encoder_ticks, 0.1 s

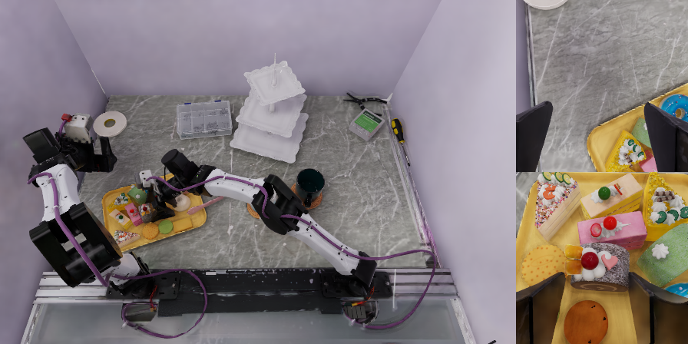R joints 60 155 129 -8 -50 -26, 223 316 35, -40 84 -36, 91 41 -4, 64. L joints 36 80 59 -23 33 28, 342 454 160, 80 -9 -59, -11 -99 1, 90. Camera -183 4 944, 52 -3 -86, -1 -100 2
2727,3815,3517,1954,1476,1757,64,2457,2963,2714,1787,2420,2362,90

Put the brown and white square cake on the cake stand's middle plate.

2727,3813,3523,1951,1477,1755,50,2457,2963,2714,1787,2420,2362,90
